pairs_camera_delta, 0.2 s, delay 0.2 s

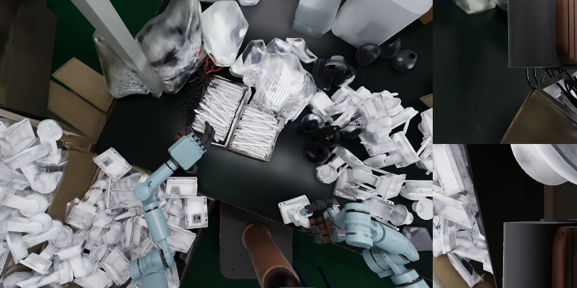R 339 296 918, -97 2 23, -14 -81 -56, 77, tips -71 -62 115, -97 -158 118, -68 -159 116, -14 -81 62, 5 -92 53. L -106 -10 972, -41 -33 85, 52 -85 -8, 129, tips -80 53 119, -112 200 96, -84 207 96, -12 82 61, 8 92 53. Camera 1082, 0 -7 -100

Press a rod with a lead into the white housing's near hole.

R: grip=-2 thumb thumb_x=+0 thumb_y=+0 thumb_z=+0 middle middle_x=+0 middle_y=-1 middle_z=+0 ring ring_x=+0 ring_y=+0 ring_z=+0 little little_x=+0 little_y=+0 little_z=+0 | L: position x=+0 y=-2 z=+0 rotation rx=-0.1 ry=-0.8 rz=-0.2 grip=+1 thumb thumb_x=+0 thumb_y=+0 thumb_z=+0 index index_x=+0 index_y=+0 index_z=+0 middle middle_x=+0 middle_y=+0 middle_z=+0 ring ring_x=+0 ring_y=+0 ring_z=+0 little little_x=+0 little_y=+0 little_z=+0
